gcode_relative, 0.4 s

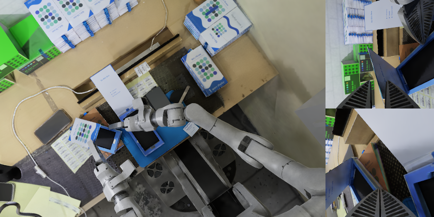R 588 214 40, 37 72 -58, -27 -52 -81, 0. L 551 299 183, 90 1 -44, -44 2 -90, 24. Camera 393 86 1403, 10 -7 -99, -57 -82 0

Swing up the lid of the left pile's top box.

T1 G91 G1 X0.0 Y1.0 Z1.7 A0.5 B0.0 C0.1 S0.0
T2 G91 G1 X46.8 Y35.4 Z35.8 A1.8 B4.1 C-3.0 S24.9
